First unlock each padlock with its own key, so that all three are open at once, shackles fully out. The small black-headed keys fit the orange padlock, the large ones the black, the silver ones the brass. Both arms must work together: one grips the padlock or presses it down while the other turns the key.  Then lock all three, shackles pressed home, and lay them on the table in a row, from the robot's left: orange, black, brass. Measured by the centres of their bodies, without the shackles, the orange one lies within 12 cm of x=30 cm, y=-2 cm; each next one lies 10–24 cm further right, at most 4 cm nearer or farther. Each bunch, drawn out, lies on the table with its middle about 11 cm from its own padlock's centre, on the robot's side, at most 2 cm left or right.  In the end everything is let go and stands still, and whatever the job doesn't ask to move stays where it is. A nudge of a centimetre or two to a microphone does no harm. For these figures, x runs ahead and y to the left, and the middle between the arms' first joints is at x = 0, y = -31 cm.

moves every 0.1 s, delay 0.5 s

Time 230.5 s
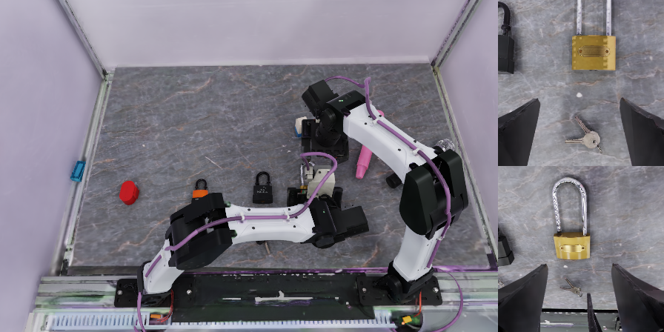C562 R541720373498598522600503496063 L533730345498560580600503501078

R499503502 L495504504504500503500
R499503502 L494505504504500503500
R499503502 L494504503503500502500
R499504502 L496502502
R499504502 L499499502
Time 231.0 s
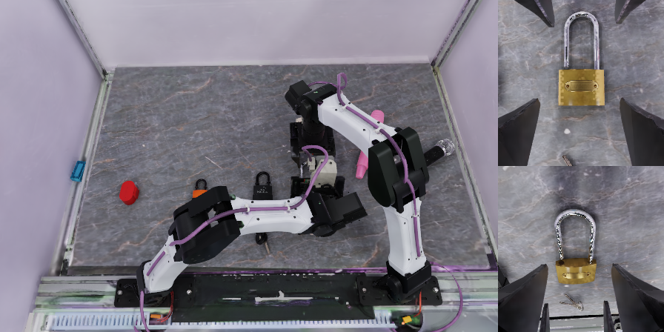C562 R538733375506600508600494500063 L537731353501555583600500499078

R499503502 L501497502
R499503501 L500498501
hold
hold
hold
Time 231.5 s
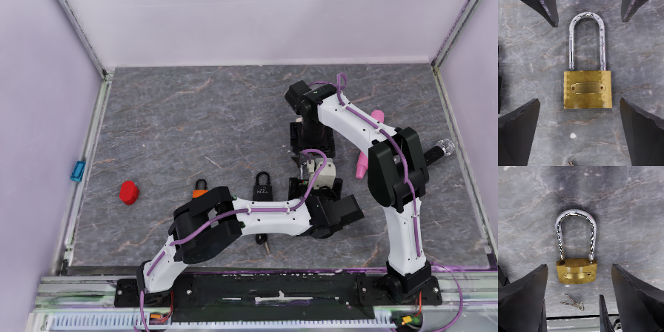C562 R537733375506600508600494500063 L535733354500553585600503498078

hold
hold
hold
hold
hold
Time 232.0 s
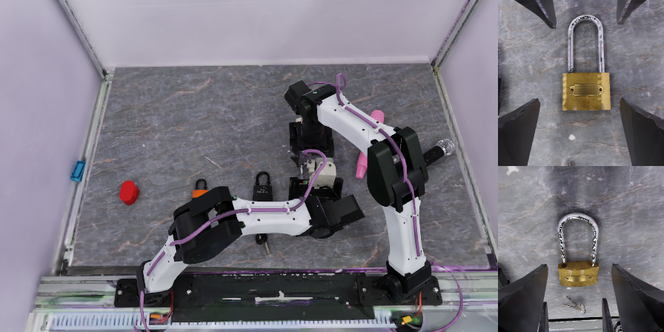C562 R537734376505600508600495500063 L535732354500552585600503498078

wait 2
R502509499 L503507502
R502516500 L506514505
R502516500 L506515505
R501517501 L506520506
R500517502 L506522505
R501515502 L506519503
R501514501 L504519503
R501512501 L503519502
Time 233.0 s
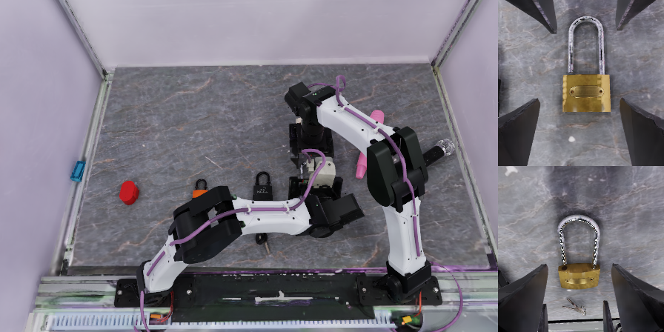C562 R537736376505600508600495500063 L535733355500552585600502499078

R501509501 L503517502
R501509501 L503517501
R501510500 L503517500
R502510500 L503516499
R502510499 L502517499
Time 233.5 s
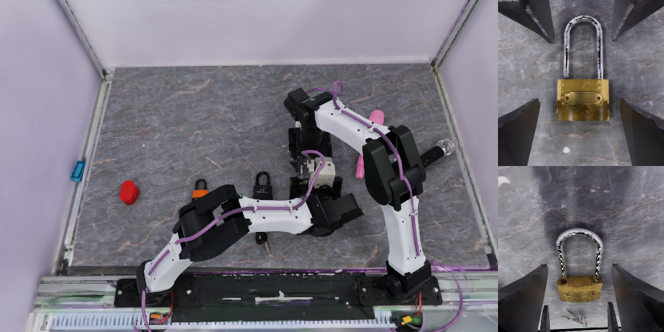C562 R537741376505600508600495500063 L536736357500552586600501500078

R502510499 L502516499
R502509500 L502514499
R502507499 L502512499
R502505500 L502512499
R502504499 L502512499
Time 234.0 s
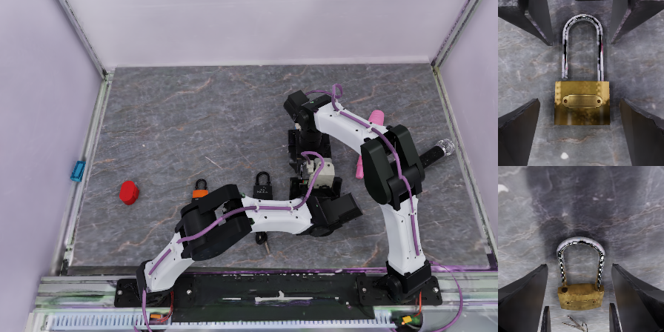C562 R537744376504600508600496500063 L537739358500551586600501500078

R502504499 L502512499
R502504499 L501510498
R502503499 L501507498
R502503499 L502502499
R502503499
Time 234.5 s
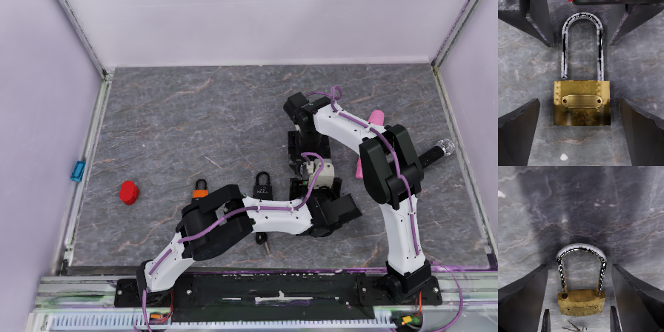C562 R537745376504600508600496500063 L537739358500551586600501500078

R502503499
R502503499
R502503499
R502503499
R502503499
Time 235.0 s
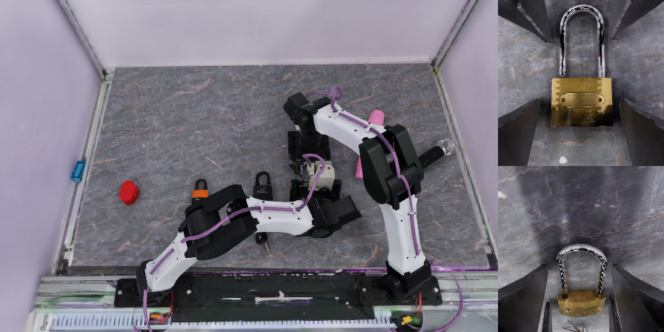C562 R536745376504600509600496500063 L537742358500552585600503499078

R502502499500500498466 L500500499500500501463
R502501499500500498466 L500500499500500501463
R503500499500500498476 L500500500500500501474
R504500498500500497483 L499500500500500501484
R504500498500500497483 L499500500500500501484
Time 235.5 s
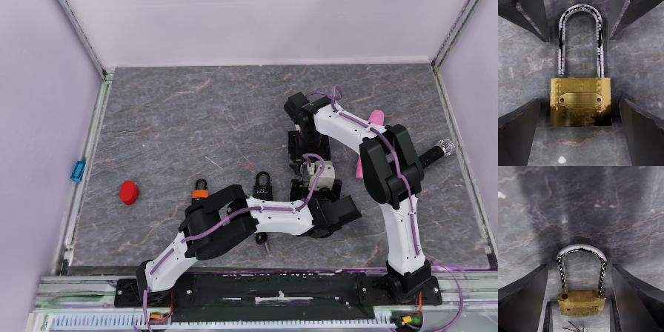C562 R536745376504600508600496499063 L537742358500552585600502499078

R504501498500500497483 L499500499500500501484
R504500498
R504500498
R504500498
R504500499
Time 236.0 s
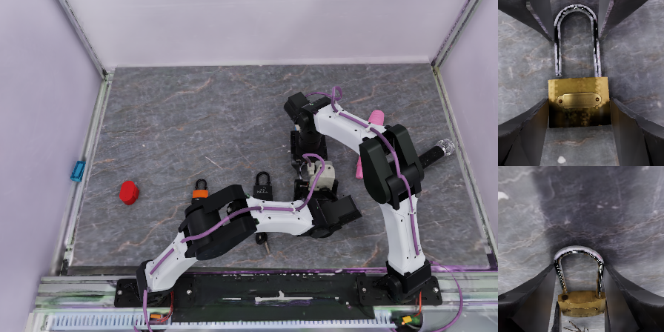C562 R536746376503600508600497499046 L537742358500552585600502499058

R504500499
R504500499
R504501499
R504500500
R504501501
R504499501500501500490 L499499501
R504497501500501501490 L500498501
R503496498500500502490 L500498501
R502495495500500504490 L500498501
R502495492500500504490 L500498502
R502496489499500503490 L500498504
R501495489498500503490 L500498504
R501496487497500502490 L499498505
R501496485497500502490 L499498506
R501496485496500502490 L499498506
R501496484496500502490 L499498506
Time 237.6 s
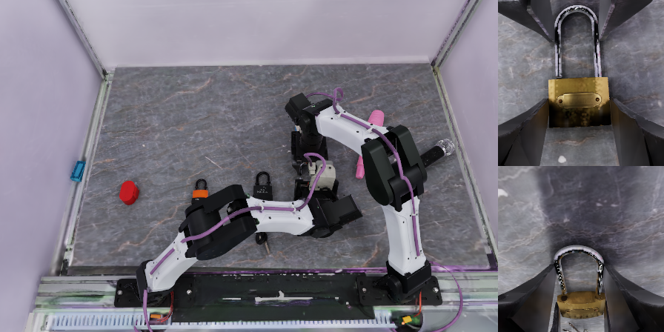C562 R536746376502599511600499499047 L537742358500553585600503498058

R501496484495500502490 L499498507
R501496484494500503490 L499498507
R501496484494500503490 L499498507
R501496484493500503490 L499498506
R500496484493500504490 L500498506
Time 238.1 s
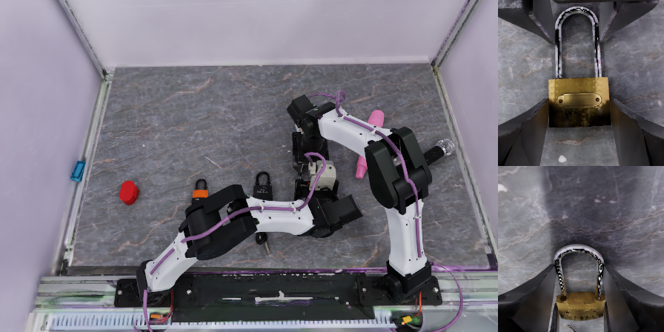C562 R536745376500599514600500499046 L537742358500553585600504498058

R500496484493500505490 L500498506
R500496484493500505490 L500498505
R499496484493500506490 L500498504
R499496484492500506490 L500499504
R499496484492499507490 L500499504
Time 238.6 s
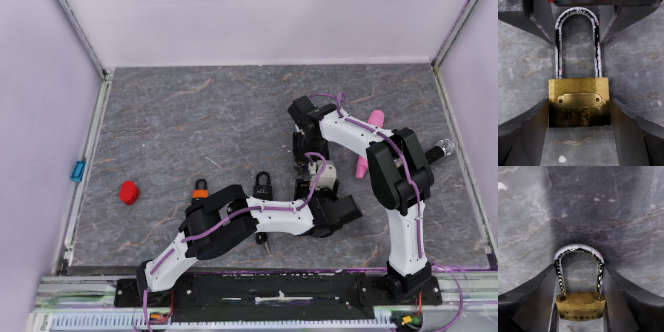C562 R537745375499599515600501499046 L537742358500553585600504497058

R499496484492499507490 L500499504
R499496484492499508490 L500499504
R499496483492499507490 L500499503
R498496483492499507490 L499499503
R498496483492498507490 L499499503
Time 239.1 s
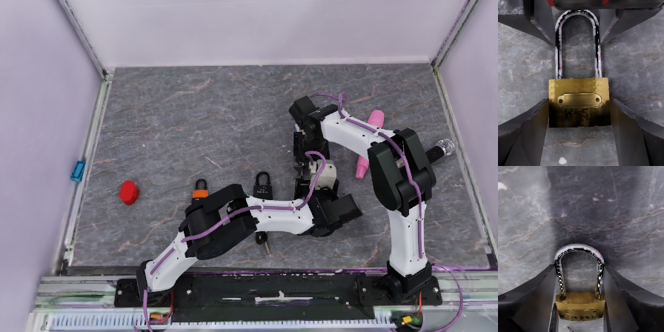C562 R537745376498599516600502499046 L537742358500553585600504497058

R498496483492498508490 L499499502
R498496483492498508490 L499498502
R498496482492498508490 L499499502
R498496482491498507490 L499499502
R498497482491498507490 L499499502
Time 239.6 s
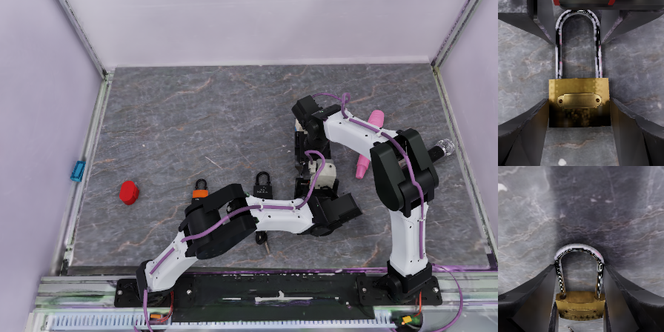C562 R537745376496599516600505498046 L537742358501553585600504497058

R497497482491497506490
R498497482492498505490
R498497482492498504490
R498497482492498504490
R498497482492498503490
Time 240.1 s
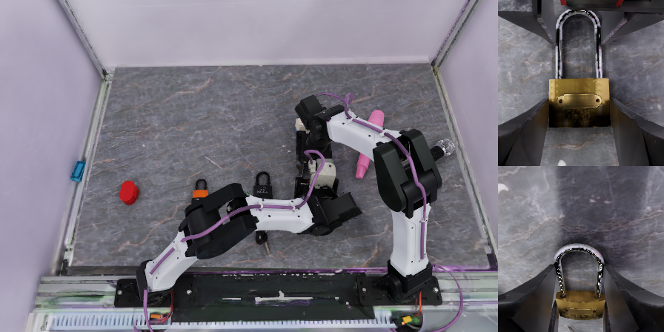C562 R537745376492598517600508498046 L537742359501553585600503497058

R498497482492498503490
R498497482492498503490
R498497482492498503490
R498497483492498503490
R498497483493498502490
R499498485494499501490 L499499499
R500498488495499501490 L499499498
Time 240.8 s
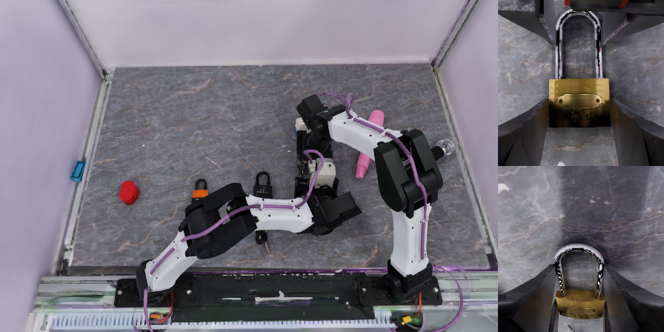C562 R537745376491598516599510498046 L537742359501553585600503497057

R501498489495500500490 L499499498
R501498489495500500490 L499499498
R500498489495500500490 L499499498
R500498489495500500490 L499499498
R501498489495500500490 L499499498
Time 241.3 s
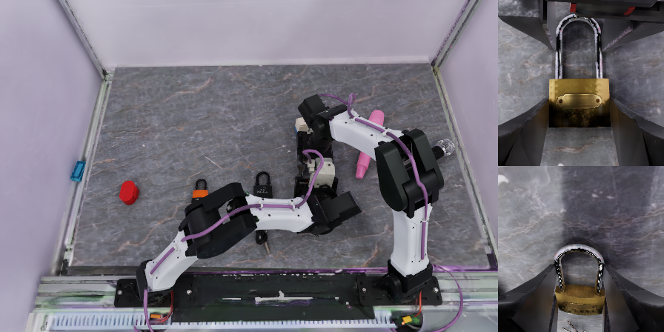C562 R537745375488598514599512499046 L537742359500553585600502498057

R501498490496500500490
R501498490496500500490
R501498490496500500490
R501498491496500500490
R501498491496500499490
R501498492497500499490
R501498492
R501498493 L499499502
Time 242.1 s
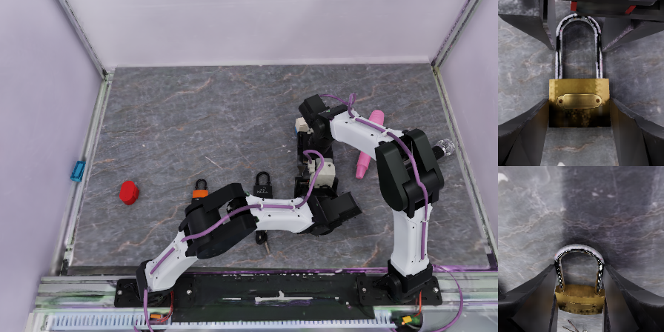C562 R537745375487598513599513499046 L537742359500553585600503498057

R501498493 L499499502
R501498493 L499499502
R501498493 L499499502
R501498494 L499499502
R501498494 L499499502
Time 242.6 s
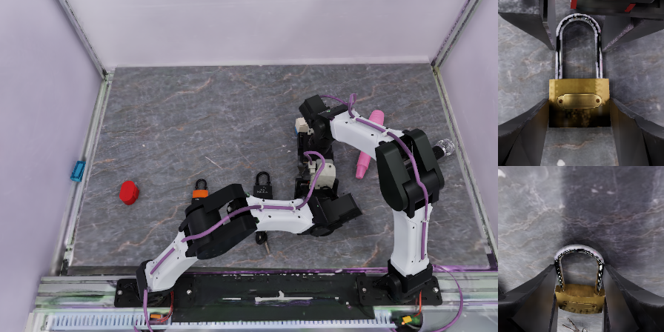C562 R537745374487598512599513498046 L537742358500553585600503498057

R501498493 L499499502
R501498494 L499499502
R501498493 L499499502
R501498495498500498490 L499499501
R501499496498500497490 L499499500
R501499499498500497490 L499499498
R501499502498500497490 L499499496
R501499503498500497490 L499500496
R500498505498500497490 L498500497
R500499504 L498501498
R499499502 L498501498
R499498502501500498529 L498501498
R499498502501500498529 L497501498
R499496505502501498525 L498501498
R493493527512501501500 L503501495
R493486532513500500500 L504501495498502499529
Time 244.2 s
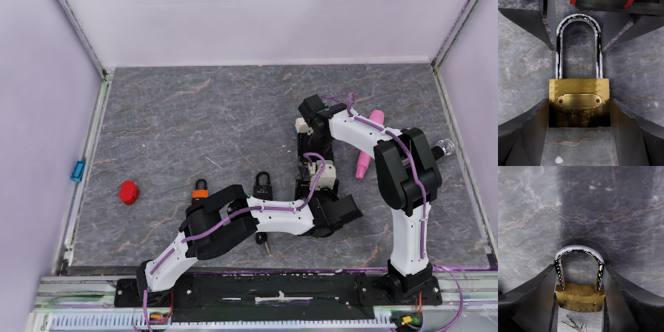C562 R537745373488599509599512498046 L538742358501553585600502498057

R494479534513500500500 L504501495498502499529
R493471537514500500500 L504502495498502499525
R489466549518500503500 L506504492496503499500
R486465557522500504500 L506501492496504498500
R486465560523500505500 L506497492496503497500
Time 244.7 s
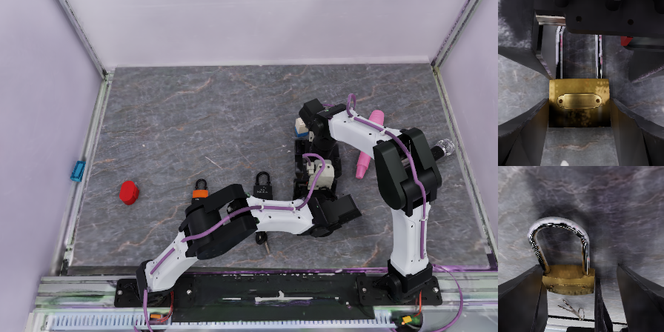C562 R539745366490600498600510497073 L536742359498551586600503500059

R486475556522500504500 L506489494497503495500
R487484553522501504500 L508481495497503493500
R488492551522501504500 L508479495497503493500
R488495552522501504500 L509477495498503492500
R487496553523501505500 L508481494498503493500
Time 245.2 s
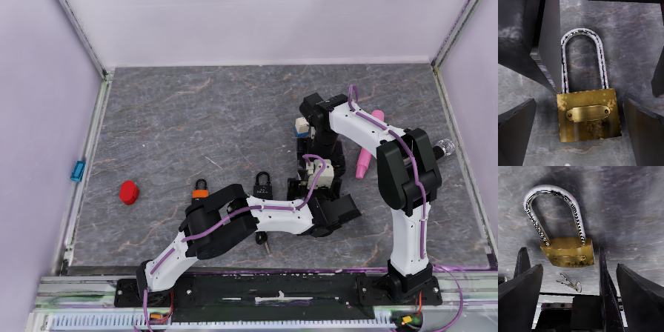C562 R540736363494599490600506497073 L535741359496549587600505502085

R486496554523501505500 L507485494497503494500
R486497553523501505500 L507486494497503494500
R487498549521501505500 L507486494497503494500
R489502541518501504500 L507485494497503494500
R489504534514501504500 L507486494497503494500
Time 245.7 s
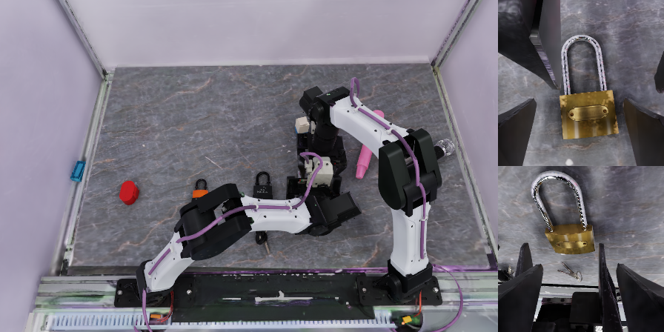C562 R540732363494599489600505498073 L535737359498549587600502502085

R489504528512500504500 L507490494497503495500
R489503523510500504500 L507493494497503495500
R491501518508500504500 L507495494497503496500
R492499513506500504500 L507496494497503496500
R494499509504500503500 L508495494497503496500
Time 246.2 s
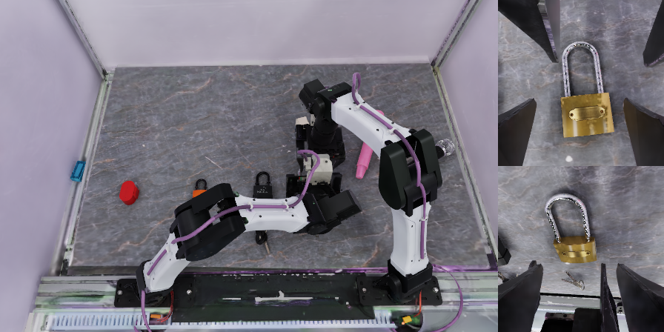C562 R539730370494600499600506498073 L535733359499548588600499502085

R496499505503500502500 L507495495497503496500
R498499502 L505496497498502497500
L503498498
R500499498 L502501499
R500499497 L501502499
